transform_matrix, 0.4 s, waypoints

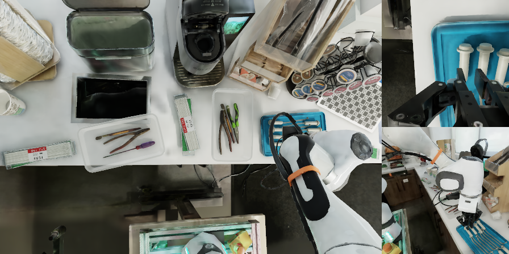R 427 -300 60, 0 -1 -100, 100 -4 0, 21. Camera 447 205 891, 6 -16 -98, -2 -99 16
matrix: 0.044 0.999 -0.004 0.427 0.999 -0.044 -0.005 -0.300 -0.006 -0.004 -1.000 0.060; gripper: 0.021

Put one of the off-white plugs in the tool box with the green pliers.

matrix: 0.012 1.000 -0.003 0.424 1.000 -0.012 0.003 -0.297 0.002 -0.003 -1.000 0.022; gripper: 0.022
